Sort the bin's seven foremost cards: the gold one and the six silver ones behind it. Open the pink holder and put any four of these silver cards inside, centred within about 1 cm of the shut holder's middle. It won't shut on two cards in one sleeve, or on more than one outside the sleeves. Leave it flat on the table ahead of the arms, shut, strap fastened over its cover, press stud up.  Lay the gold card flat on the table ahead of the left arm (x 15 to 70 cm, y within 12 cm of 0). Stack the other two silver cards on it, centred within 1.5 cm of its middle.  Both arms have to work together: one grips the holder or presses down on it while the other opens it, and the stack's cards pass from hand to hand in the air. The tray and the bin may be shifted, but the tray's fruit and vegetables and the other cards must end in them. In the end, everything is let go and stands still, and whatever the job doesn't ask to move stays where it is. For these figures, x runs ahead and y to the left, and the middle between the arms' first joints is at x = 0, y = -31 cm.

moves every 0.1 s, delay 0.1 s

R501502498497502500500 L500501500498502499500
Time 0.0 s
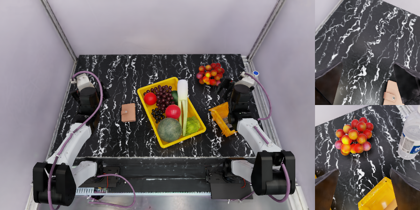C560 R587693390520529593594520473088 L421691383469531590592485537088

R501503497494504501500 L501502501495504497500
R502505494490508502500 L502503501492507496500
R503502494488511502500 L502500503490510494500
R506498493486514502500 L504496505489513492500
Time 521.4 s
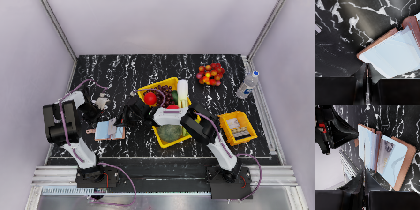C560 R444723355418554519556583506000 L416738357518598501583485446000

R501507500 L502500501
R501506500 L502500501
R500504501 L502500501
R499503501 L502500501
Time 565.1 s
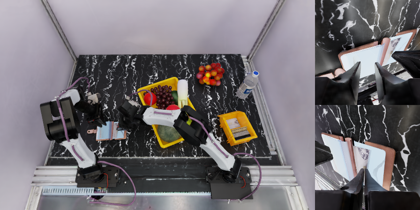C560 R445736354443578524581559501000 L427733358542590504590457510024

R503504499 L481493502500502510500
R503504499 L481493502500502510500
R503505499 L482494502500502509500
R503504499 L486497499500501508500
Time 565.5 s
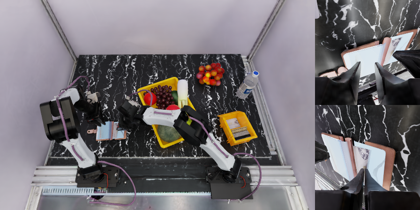C560 R445736354443578524581559501000 L425732359540591504591460508024

R503504499 L490499497499501506500
R503504499 L494500497499500504500
R503504499 L497499499
R503505499 L499498501
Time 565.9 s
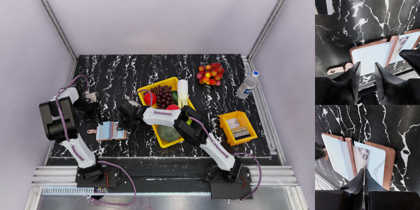C560 R445736354443578524581559501000 L422732358535594502593465508024

R503505499 L500498501
R503505499 L501498502
R503504500 L501498502
R503504500 L501498502
R503504499 L501498502
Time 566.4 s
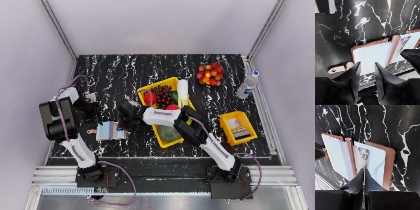C560 R445736354443578524581559501000 L422732358534594502594466508024

R503505499
R503504499
R503505499
R503505499
R503505500 L504501500
R503507500 L507502500
R502507500 L509503500
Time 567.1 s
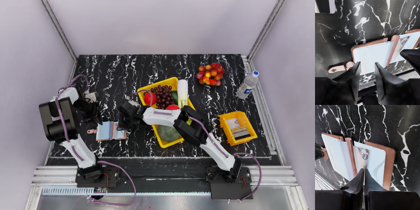C560 R445736354443578524581559501000 L422732358534594502594466508024

R502508500 L511504499
R502509500 L510505498
R502510500 L510505496
R502510500 L508507496
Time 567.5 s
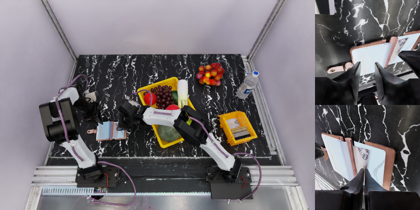C560 R445736354443578524581559501000 L422732359534594504594466509024

R503510499 L507509496
R503510499 L507510496
R503510499 L507511497
R503510499 L507512497
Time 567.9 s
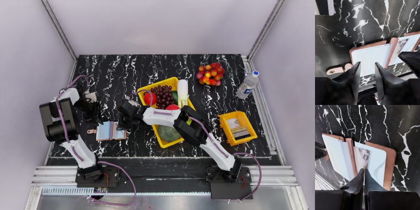C560 R445736354442578524581559501000 L422733359533594504594466509024

R503510499 L507513497
R503510499 L507512496
R503510499 L507511495
R503510499 L507510495498502498500
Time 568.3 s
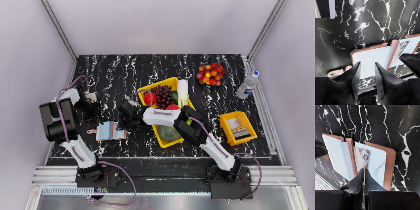C560 R445736354442578524581559501000 L422733360533594506594467509024

R504510499 L508510494498502498500
R504510499 L508510494497501498500
R504510499 L508509494497501498500
R504510499 L507508495498501498500
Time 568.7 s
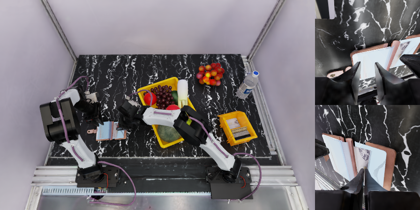C560 R445736354442578524581559501000 L423734359533594505594466508024

R503510499 L505506497
R504510499 L504506497
R504510499 L504505496
R504510499 L504505496
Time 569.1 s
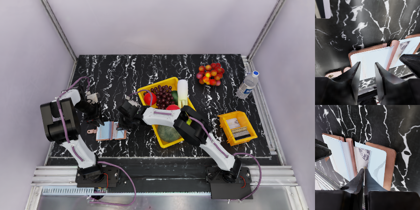C560 R445736354442578524581559501000 L423734359533594505594466508024

R504510499 L504505496
R504510499 L503505497
R504510499 L504505496
R504510499 L504505496
R504511499 L504505496
R504511499 L504505496
R504510499 L504505496
R504510499 L505505497
R504511499 L506505497
R504510499 L507505497
R504510499 L509505497
R504510499 L510505497
R504510499 L510505497
R504510499 L510505497
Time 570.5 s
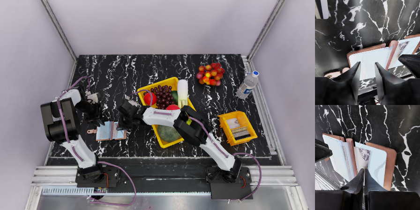C560 R445736354442578524580559501000 L424734359534594505594466508024

R504510499 L510505497
R504510499 L510505497
R504511499 L510505497
R504510499 L509505497
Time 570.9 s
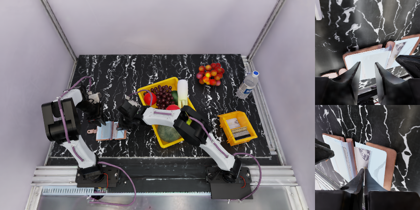C560 R445736354442578524580559502000 L426734359534594504594466508024

R504510499 L509505497
R504510499 L507505497
R504510499 L506506496
R504510499 L505506496
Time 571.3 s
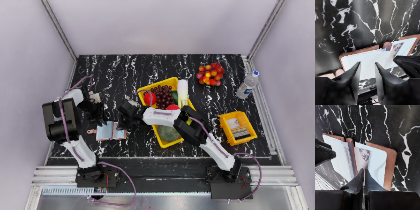C560 R445736354442578524580559502000 L427734359534594504594466509024

R504510499 L505505496
R504510499 L505506496
R504510499 L504506496
R504510499 L504506496
R504511498 L504505496
R504510499 L504506496
R504510499 L504506496
R504510498 L504506496
R504511499 L504505496
R504510499 L504505496
R504510498 L506506496
R504510499 L508506496
R504510499 L506499496
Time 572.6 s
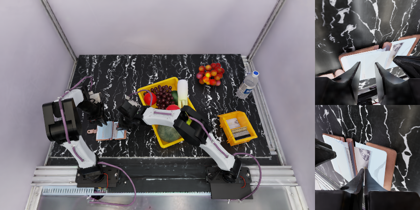C560 R445736354442578524580559502000 L427734359534594505594466509024

R504510499 L504492496
R504510499 L497491495
R504511499 L491489496
R504510499 L486490496
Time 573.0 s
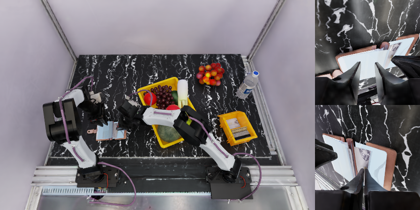C560 R445736354442578525580559502000 L428734359535594504593465509024

R504510499 L482491498
R504510499 L483491501
R504510498 L487491503
R504510499 L491492504
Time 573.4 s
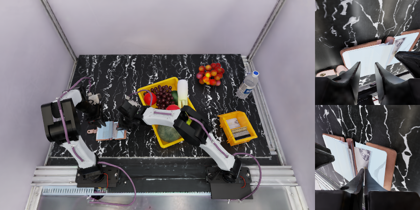C560 R445736354442578525580559502000 L426734357536593503593464509024

R504511499 L492492505
R504510498 L492492505
R504510499 L493493505
R504510499 L495496502
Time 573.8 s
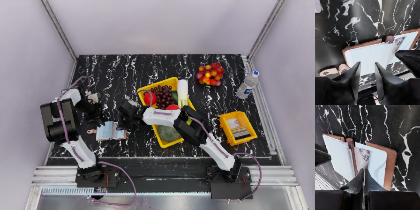C560 R445736354442578525580559502000 L425732358535593503593464508024

R504510499 L497499499
R504510499 L499500498
R504511499
R504510498
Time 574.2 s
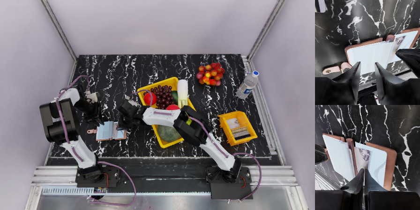C560 R445736354442578525580559502000 L424732358535593503593464508024

R504510499
R504510499
R504510499 L499503501
R504511498 L499505501
R504511498 L499508501
R504510499 L498510501
R504510499 L498513501
R504510498 L499515500
R504510498 L499514498
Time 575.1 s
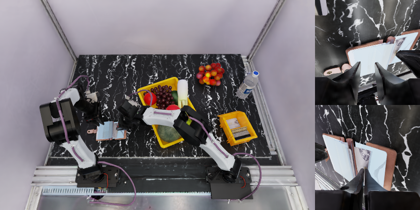C560 R445736354442578525580559502000 L424732359535594505593465507024

R504511499 L500512497
R504510499 L502510496
R504510499 L505509496
R504510498 L507509496
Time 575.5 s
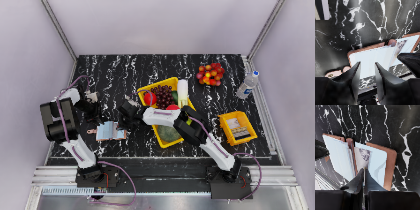C560 R445736354442578525580559502000 L423733360535594505593465507024

R504510499 L510509496
R504510499 L511508497
R504510499 L513507497
R504510498 L513507497
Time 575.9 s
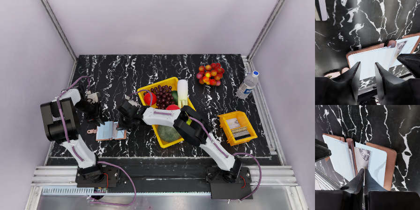C560 R445736354442578525580559502000 L424734359535594505593465507024

R504510499 L513506497
R504510499 L513506497
R504510499 L513505498
R504511499 L510505498
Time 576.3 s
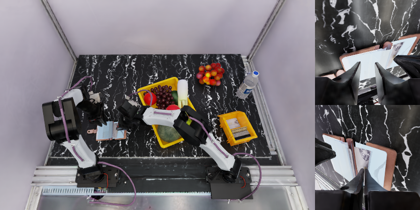C560 R445736354442578525580559502000 L427734359535594504593465507024

R504510499 L508504498
R504510499 L508504498
R504510498 L508503497
R504510498 L509498497499499498500
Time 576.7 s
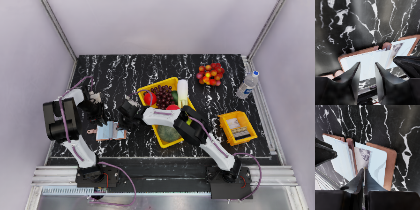C560 R445736354442578525580559502000 L427735359534594504594466508024

R504510498 L510493497499499496500
R504511499 L511488498500499493500
R504510499 L512484498500500491500
R504510499 L513481498501500487500
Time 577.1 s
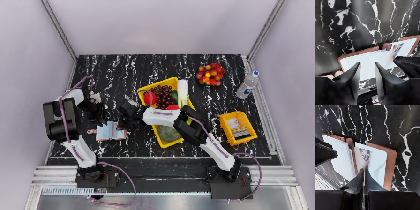C560 R445736354442578525580559502000 L427735359534594504594466508025

R504510499 L515478498501500484500
R504510499 L516478499501499483500
R504510498 L517479499501500483500
R504510498 L516483499501500486500
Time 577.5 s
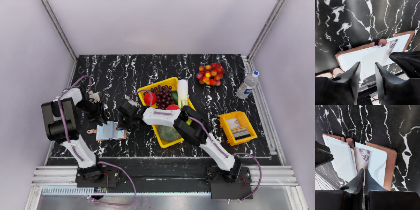C560 R445736354442578525580559502000 L428732359540592504591460508025

R504510499 L515486499501500488500
R504511499 L513488499501500490500
R504510498 L513489499501500491500
R504510499 L513489499501500491500
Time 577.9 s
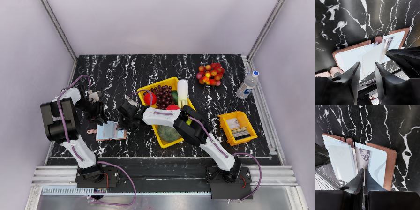C560 R445736354442578525580559502000 L428731359543590504590456508025

R504510499 L513489499500500492500
R504511498 L512490499500500492500
R504510499 L511492499500500493500
R504510498 L509495499500500495500
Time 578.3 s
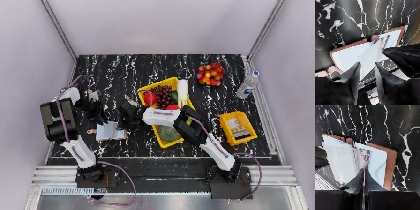C560 R445736354442578525580559502000 L429729359546588505588453508025

R504510499 L507497499500500496500
R504510499 L507498499500499496500
R504510499 L506499499500499497500
R504510498 L505499499
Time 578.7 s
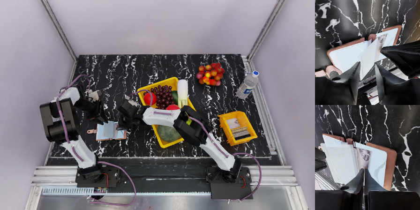C560 R445736354442578525580559502000 L430728359548588505587452507025

R504510499 L505501499
R504510499 L504501499
R504510498 L504502499
R504510498 L504502499
R504510498 L504502499
R504510498 L504502499
R504511498 L504502499
R504510498 L504502499
R504510499 L504502499
R504511499 L504502499
R504510498 L504502499
R504510498 L504502499
R504510499 L504502499
R504510499 L504502499
R504510498 L504501499499500495500
R504510498 L505500499499500491500
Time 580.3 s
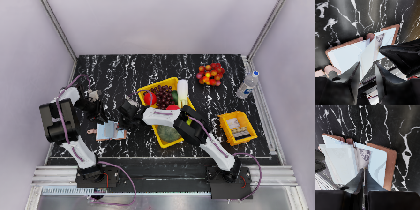C560 R445736354442578525580559502000 L430728359549587506587451507025

R505504498 L507498500500500486500
R506498498 L507498499500500482500
R507492498 L509500500500501481500
R507486498 L507504500500502481500
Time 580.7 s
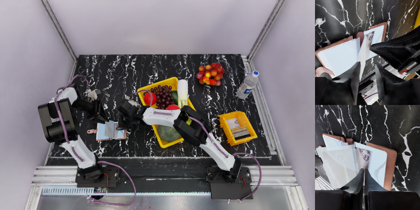C560 R445736354442578525580559502000 L433724359561579508578438508025

R508481498 L509507500500503485500
R508475498 L510511500501504488500
R508470498 L510515501501504499505
R508466498 L510517501501505508505
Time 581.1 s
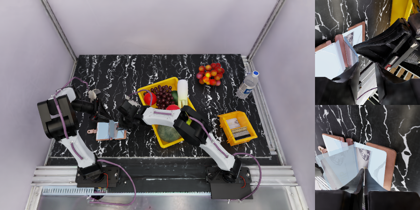C560 R445736354443578524581559501000 L438720360578562510562422510026

R510459497 L511518500500505515508
R511452498500499502500 L509520501501504521505
R515442499500499504500 L506519503501502525513
R516433500500499507500 L506519507501500527510
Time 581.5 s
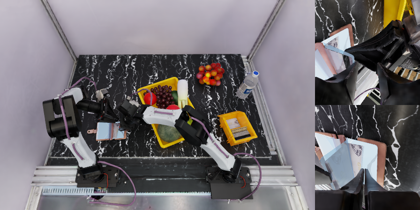C560 R449736353449583523585553500000 L447720359579562505561421508034

R516424503501499511500 L506520509501499528518
R512415508502500515500 L506522510501498528512
R507411509503499518500 L501522511502497527515
R502412508503499519500 L497521513503496525508
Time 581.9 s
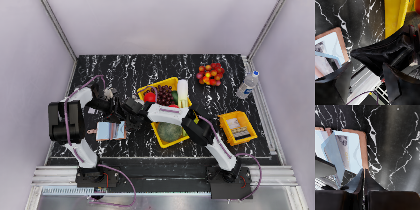C560 R459732353454586522588547498000 L456720358571571501571429507054

R497416508504498520514 L490520513504496522505
R493417508504497521506 L486519512505496518500
R490419511504497522511 L483518512505497516500
R488418515505497524500 L483517511506497515500
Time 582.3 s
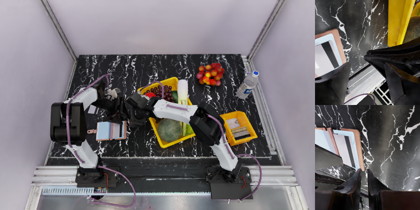C560 R464725355455586522588547497007 L459721358565576500576435510059

R489423517505497524513 L476513511506498518500
R487424519505497524508 L470509511506499520500
R486426517505496524511 L464504511506499523500
R485427515505496523506 L459499511505500524500
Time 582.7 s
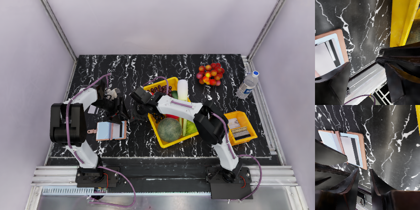C560 R467721359451585521586551496019 L457721358561579501579440511059

R483429511506496522505 L457495512505500524500
R481429509506497521500 L456494511505500524500
R480430507507497521500 L457497509504500522500
R479430506507497521500 L460499507503501521500
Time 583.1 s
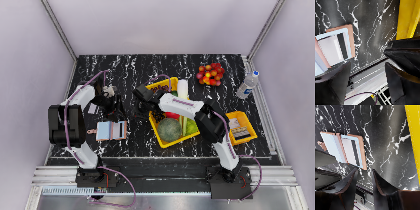C560 R467721361450584520585552496023 L452718359553585501584447510059

R480430507507497521500 L465501507503501519500
R480430507507497521500 L470503508504501517500
R481433507507498519500 L473505508504501515500
R485442506507498516500 L475505509505500514500
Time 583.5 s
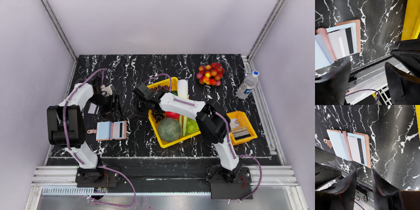C560 R466716361445581520582557497023 L449717359548588500587452511059

R489458504505499511500 L476505510505500513500
R495480500502500506500 L476505511505500513500
L478504510505500512500
R502510499497501498500 L482504509504500511500
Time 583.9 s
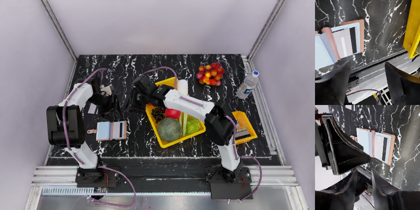C560 R461701363433570525573568503023 L447717359545589501589455510059

R503512499497501497500 L486505505503501509500
R503512499498501497500 L490504503502500507500
R503512499498500497500 L494503502501500504500
R503512499498500497500 L497502502
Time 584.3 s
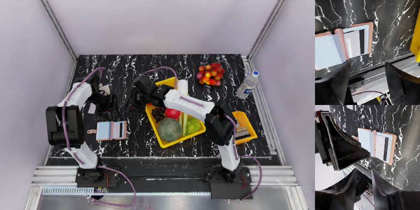C560 R461701363433570524573569503023 L444718360539592503592461509059

R503512499498500497500
R503511499498500497500
R503511499498500497500
R502510499499500497500
